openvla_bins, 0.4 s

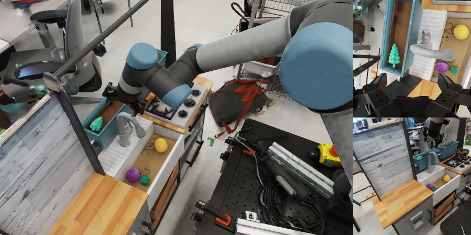R -191 -31 917, -37 45 81, 89 43 16, 84. Camera 975, 0 -64 -77

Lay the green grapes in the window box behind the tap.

done
